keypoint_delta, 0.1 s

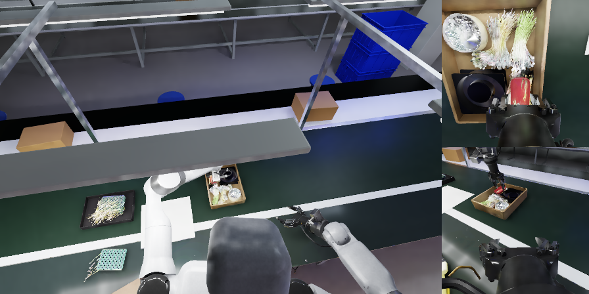R 329 1116 466, -52 64 57, 74 -1 67, 87. L -41 1213 743, -5 96 27, -99 -1 -17, 50. Camera 1257, 0 78 63, 100 -1 0

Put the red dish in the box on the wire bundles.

R500500500497500497503500503 L498487498463501493538501506
